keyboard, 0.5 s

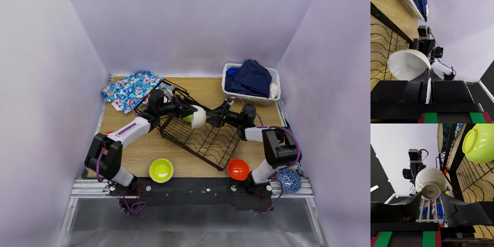R 119 758 473, -94 0 33, 0 100 -3, 57. L 48 701 476, 92 18 35, 16 -98 7, 7. Camera 949, 1 87 49, 100 -1 0

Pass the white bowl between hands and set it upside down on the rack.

R> x41 L> z23
